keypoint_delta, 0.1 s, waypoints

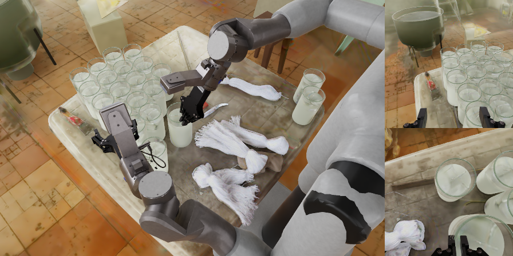R -26 642 468, -43 87 -25, -51 0 86, 7. L -199 539 375, -50 28 82, 86 3 51, 70. Camera 857, 0 82 57, 100 0 0

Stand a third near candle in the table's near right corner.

R530500520497501506503501494
